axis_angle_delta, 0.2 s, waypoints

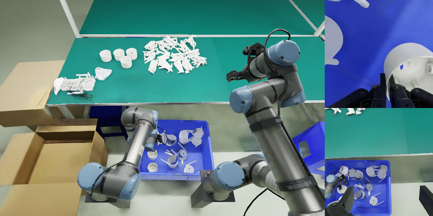R 372 -364 1126, 48 1 -88, -1 -100 -2, 88. L 434 96 112, -14 12 -98, -86 -50 6, 5. Camera -199 -3 1726, 57 -1 -82, -1 -100 1

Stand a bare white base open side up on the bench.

left position: -0.3 -0.1 7.6; rotation: -0.40 -0.92 -0.06 0.2; gripper: 0.0
